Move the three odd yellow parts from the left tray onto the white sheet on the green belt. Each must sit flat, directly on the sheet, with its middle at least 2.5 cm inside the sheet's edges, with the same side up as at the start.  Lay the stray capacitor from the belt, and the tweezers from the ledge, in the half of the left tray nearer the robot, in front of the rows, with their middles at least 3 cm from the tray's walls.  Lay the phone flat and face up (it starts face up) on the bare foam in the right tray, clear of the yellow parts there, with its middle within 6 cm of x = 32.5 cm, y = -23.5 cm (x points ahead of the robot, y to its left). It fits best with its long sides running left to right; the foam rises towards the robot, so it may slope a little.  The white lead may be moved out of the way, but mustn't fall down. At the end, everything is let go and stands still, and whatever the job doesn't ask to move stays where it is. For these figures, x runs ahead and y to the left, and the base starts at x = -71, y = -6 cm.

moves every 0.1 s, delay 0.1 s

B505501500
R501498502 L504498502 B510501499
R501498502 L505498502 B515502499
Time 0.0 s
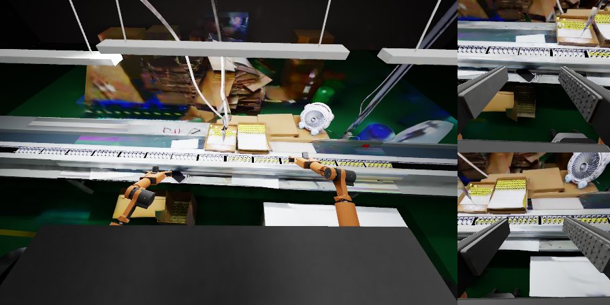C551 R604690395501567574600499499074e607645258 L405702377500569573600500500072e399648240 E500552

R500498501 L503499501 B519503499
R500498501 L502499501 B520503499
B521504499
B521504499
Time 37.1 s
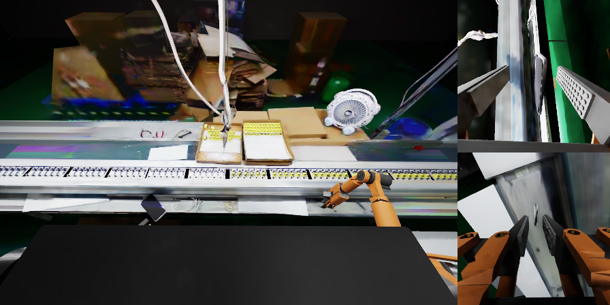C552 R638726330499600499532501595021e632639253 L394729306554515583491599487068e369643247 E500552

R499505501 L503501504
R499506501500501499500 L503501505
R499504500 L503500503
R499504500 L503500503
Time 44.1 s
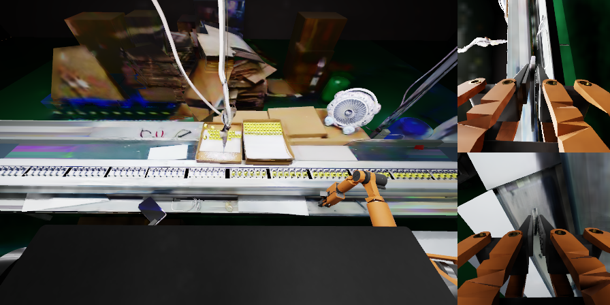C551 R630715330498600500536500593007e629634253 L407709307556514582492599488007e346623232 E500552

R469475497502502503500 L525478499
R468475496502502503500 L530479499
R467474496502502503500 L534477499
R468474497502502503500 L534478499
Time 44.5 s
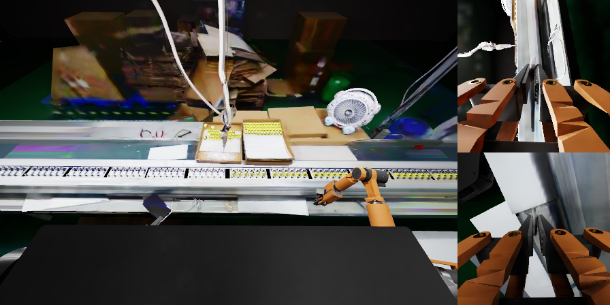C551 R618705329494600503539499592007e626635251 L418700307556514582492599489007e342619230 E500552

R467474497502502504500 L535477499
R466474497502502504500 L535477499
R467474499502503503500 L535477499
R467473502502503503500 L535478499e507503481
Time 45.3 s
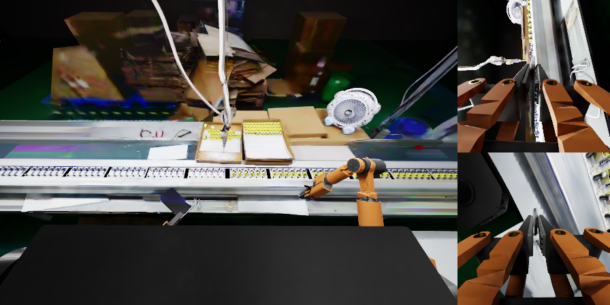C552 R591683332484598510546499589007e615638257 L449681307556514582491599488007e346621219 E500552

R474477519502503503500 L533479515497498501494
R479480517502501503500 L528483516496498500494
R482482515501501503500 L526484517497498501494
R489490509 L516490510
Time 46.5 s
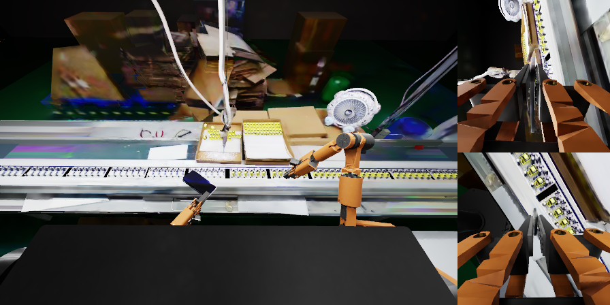C552 R569662349476596517553498585007e600633278 L477663326548527583484596478007e386634199 E500552

R481483516502501503500 L527483519496498499494e499520548
R483484514501502502500 L523485517498499501494
R489489509 L516489512
R491491508501501501500 L514491509498499500494
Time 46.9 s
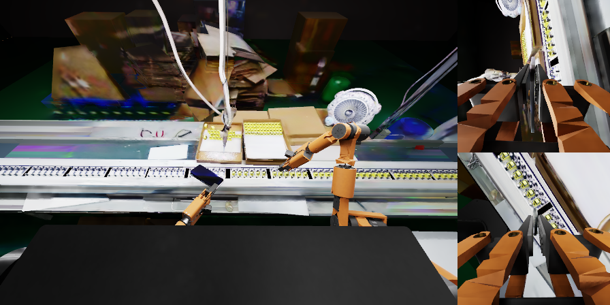C552 R563656355474595519554498584007e595630284 L487658332547530583485595473007e390640212 E500552

R491491508501501502500 L514491509
R491492507 L513490509499500501494
R493494506501501501500 L510493507e521503502
R495495505 L508495506499499500494e522501494
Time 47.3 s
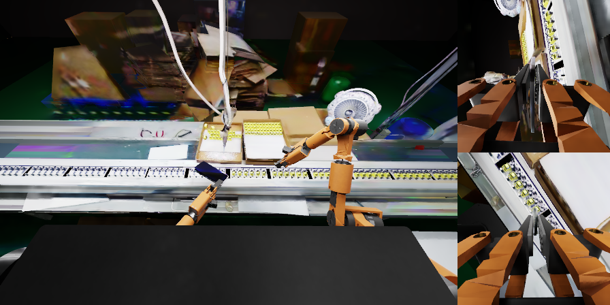C552 R560653357472594520555499583007e593629287 L492654335546533583482594472007e396642217 E500552

R495496504 L507495504
R496496503 L506496503
R497497502500501501500 L505497503
R497497503 L505497503e514500496
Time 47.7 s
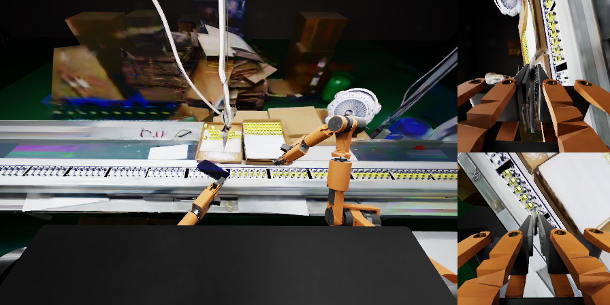C552 R558651358472594521556498583007e592628288 L494654337545534583484594470007e402642216 E500552

R497497503 L504497503499500500494e516499494
R497497503 L505496503
R498498501 L503498502
R499500500 L501498501
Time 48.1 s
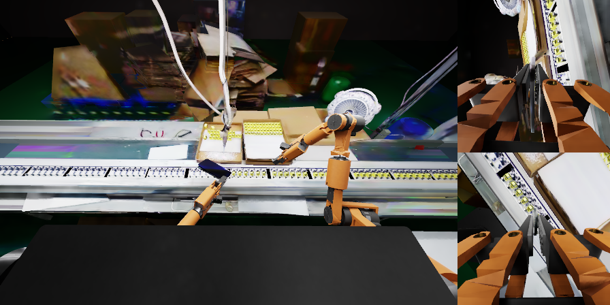C552 R557650359471594521556499583007e591627289 L495653338545535582483594469007e406642215 E500552

Le505499497
Le505499496
hold
hold
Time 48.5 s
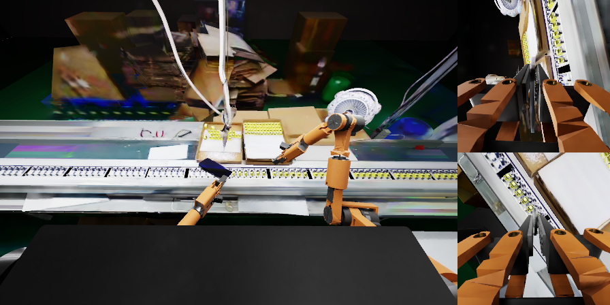C552 R557650359471594521556499583007e591627289 L496652338545535582483594469007e407642215 E500552

hold
R497501504501500501500e499500500
R487505515501501503500e494499502
R475510529501502504500e487496506
R463514539502503505500e480494508
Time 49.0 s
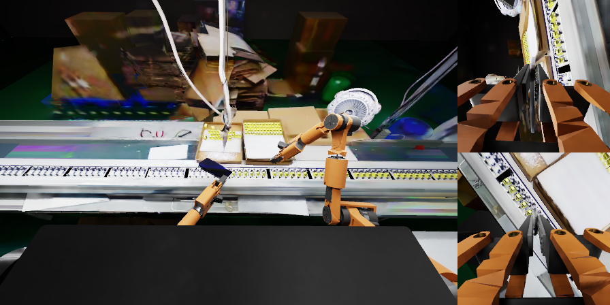C552 R551653365469592522558500582007e587626290 L496652338545535582483594470007e407642215 E500552

R454518544503504505500e476492509
R448523545503504505500e474490510
R446525542502503505500e473489510
R447526536502502504500e473488510
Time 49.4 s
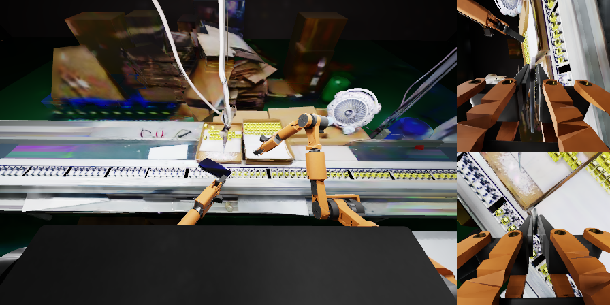C551 R531662384463589527563502578007e578623294 L496652338545535582483594470007e407642215 E500552

R450525530503502502500e475489507
R457522522503502501500e479491505
R468517515e484493504
R481510508501501501500e490495502
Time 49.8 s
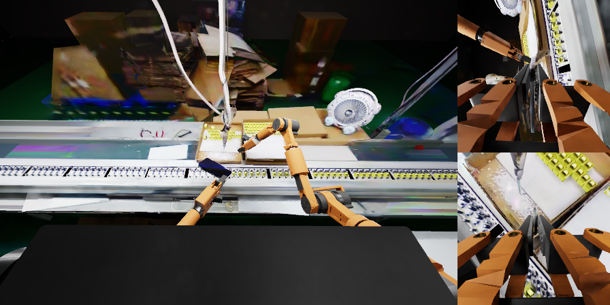C551 R513672394462587532565501576007e569619297 L496652338545535582483594470007e407642215 E500552

R492503503e497499500
R498501500
hold
hold
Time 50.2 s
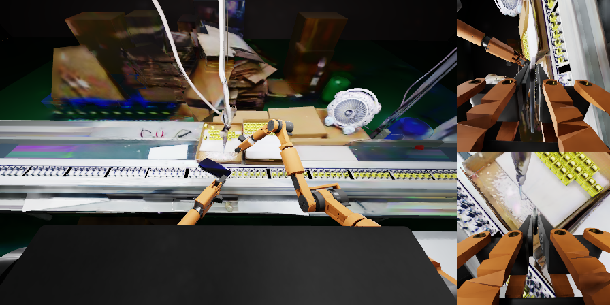C551 R511672395462587532565501576007e568618297 L496652338545535582483594470007e407642215 E500552

hold
R500505502
R498510503
R497511503
R497511502
R498511503
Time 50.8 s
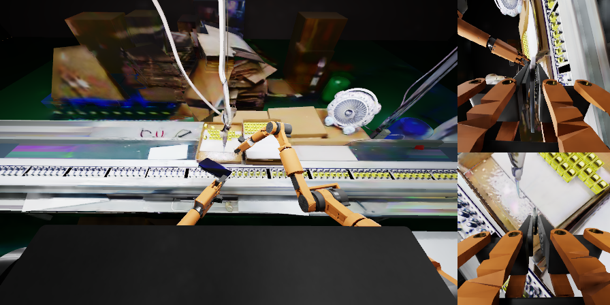C551 R511677396462587532566501575007e568618297 L496652338545535582483594470007e407642215 E500552

R498511503
R497510503
R497510503e505499504
R498511503e505499504
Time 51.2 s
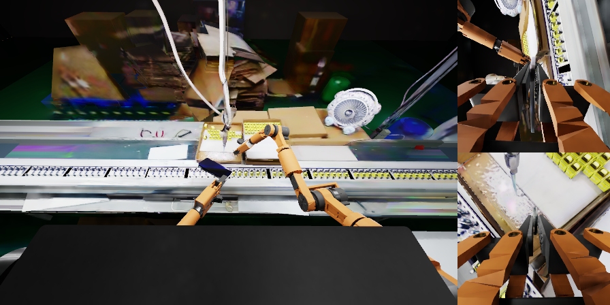C551 R509682397461587532565501576007e568617298 L496652338545535582483594470007e407642215 E500552

R498511503
R498511503
R497510503
R498506502
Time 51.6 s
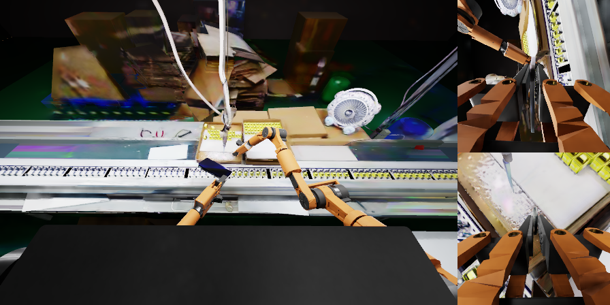C551 R509687398462587532566501576007e568616299 L496652338545535582483594470007e407642215 E500552

hold
R500500500500499500514
R500500500500499500512
R500500500500500500509
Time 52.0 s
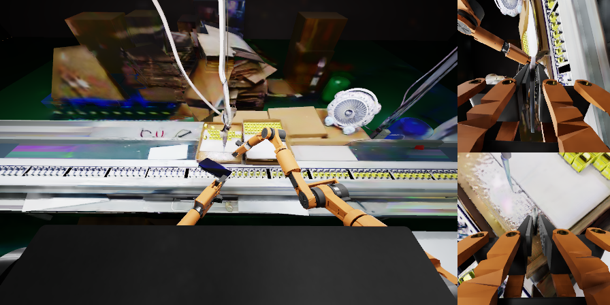C551 R508687399462587532565501576017e568616300 L496652338545535582483594470007e407642215 E500552

hold
hold
hold
R504489497
R508477494
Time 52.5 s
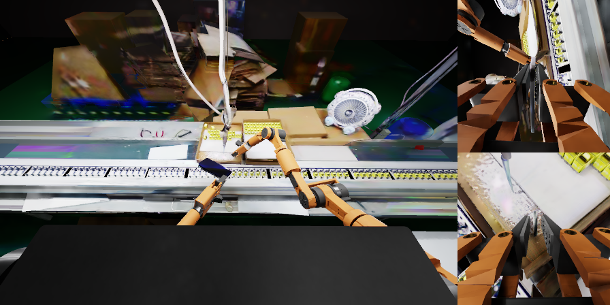C551 R508685398462587532565501576018e569616299 L496652338545535582483594470007e407642215 E500552

R513474494
R517477493
R525475492
R532473490
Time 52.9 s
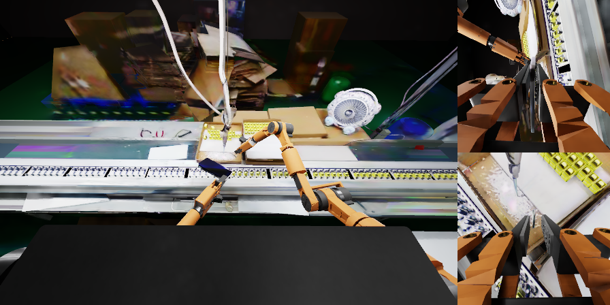C551 R515673395462587532564500576018e573619298 L496652338545535582483594470007e407642215 E500552

R536470489e526507498
R538469489e527505500
R539469490
R538469489
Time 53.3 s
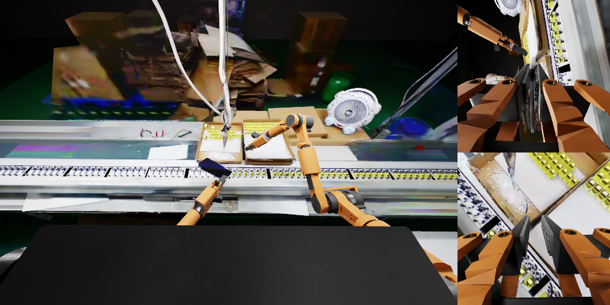C551 R531660391462587532565501576018e582621297 L496652338545535582483594470007e407642215 E500552

R538468489
R539468489
R539468489
R539468490
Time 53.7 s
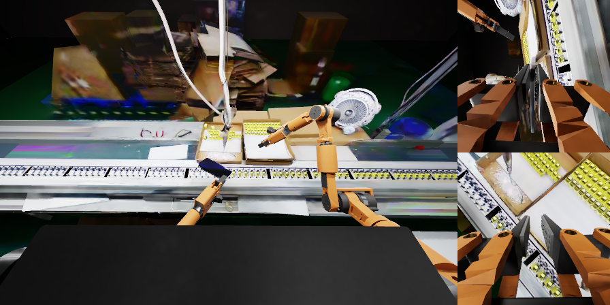C551 R549645385462587532565501576018e592620299 L496652338545535582483594470007e407642215 E500552

R522481495
R506495499
hold
hold
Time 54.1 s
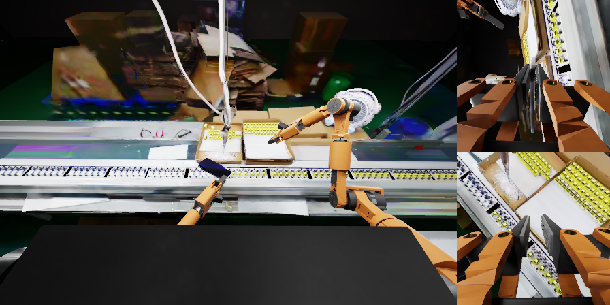C551 R553641384462587532565500576018e596619300 L496652338545535582483594470007e407642216 E500552

hold
B506499494
B510498489
B515496484
B517495481
B518494480
B519494480
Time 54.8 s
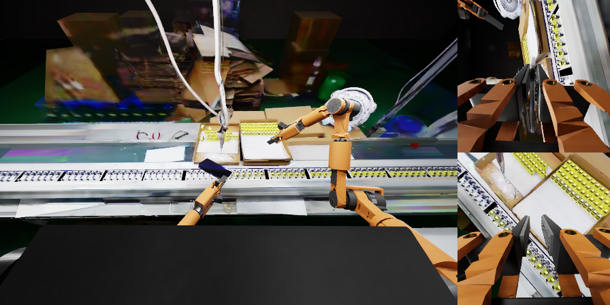C552 R555649383462587533566500575018e596627298 L497661337546535582483594470007e406650216 E500552

B518494480
B519495480
B518495480
B518495479
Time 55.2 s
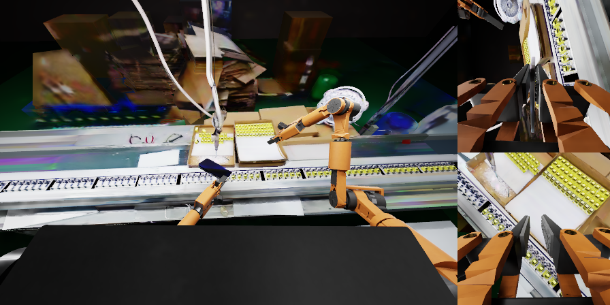C552 R556647385462587533567500575018e597625299 L498658339546535582483594470007e407648217 E500552

B518494479
B518494479
B518494479
B519494480
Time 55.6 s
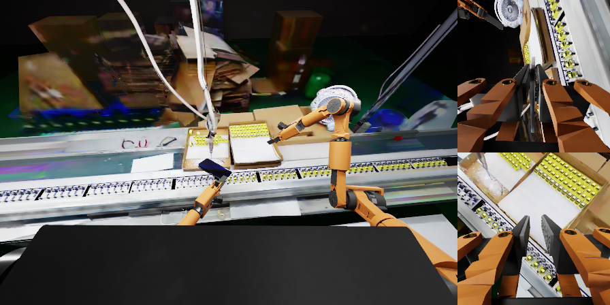C551 R557647387462587533565500576018e599624303 L500658341545535582483594469007e411648217 E500552

B519494480
B519495479
B518495479
B518495479
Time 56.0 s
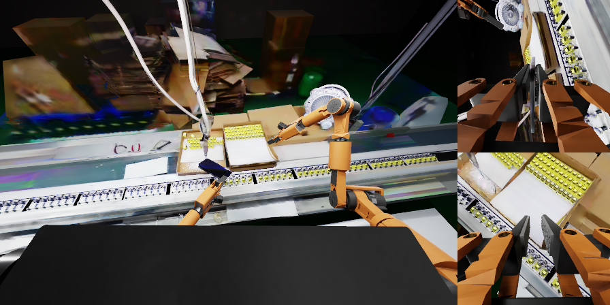C552 R557650384462587533565500576018e599628299 L500661337545535582483594469007e411651214 E500552

B518494479
B518494480
B518494480
B518495480
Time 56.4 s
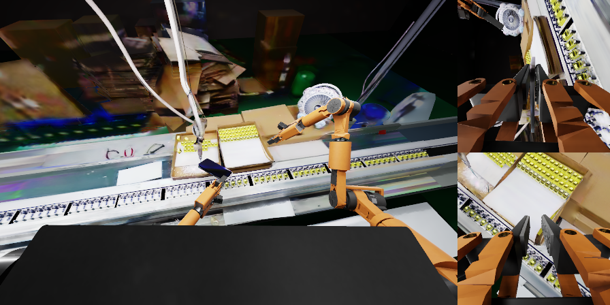C553 R553652384462587532565500576018e595629299 L496663337545535582483594469007e407653214 E500552

B518495479
B519495479
B519495479
B519494479
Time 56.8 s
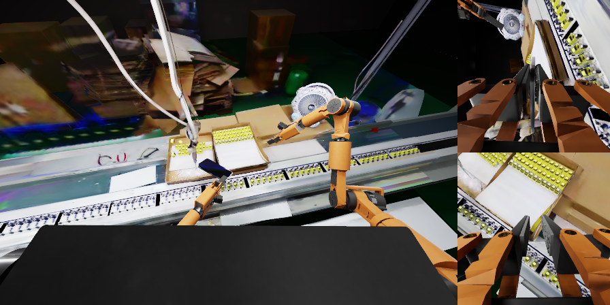C552 R556648383462587533567500574018e596626298 L497659338547535581483594470007e406649216 E500552

B518494480
B518494480
B518495480
B518495479
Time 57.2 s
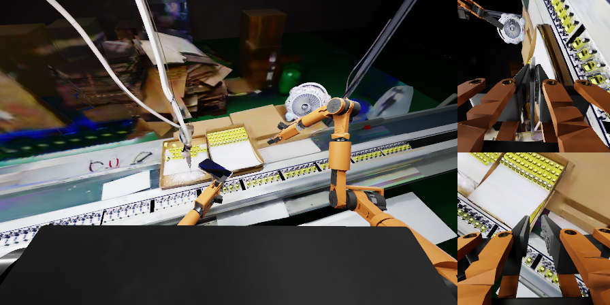C552 R557648384462587533567500574018e598626299 L499659339546535581483594470007e407649217 E500552

B518495479
B518495479
B518495479
B519495480
